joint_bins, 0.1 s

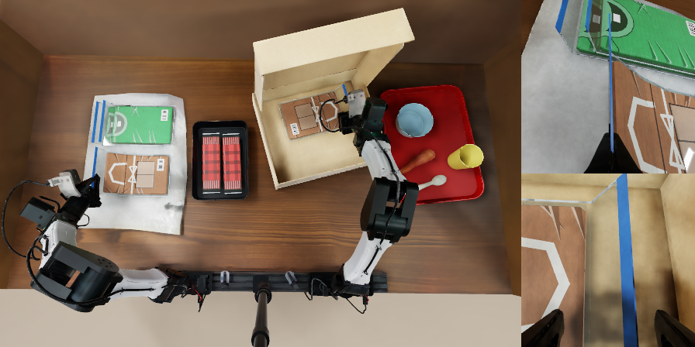R joints -8 129 85 -5 -9 -20, 559 -298 37, 66 8 -75, 23 -97 10, 58. L joints 61 108 58 -13 53 37, 313 515 88, 83 -16 -54, 2 -95 31, 1. Camera 154 0 1056, 18 0 -98, 1 -100 0

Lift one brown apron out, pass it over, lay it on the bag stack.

128 128 128 128 128 128 156 129 134 131 128 128 129 0
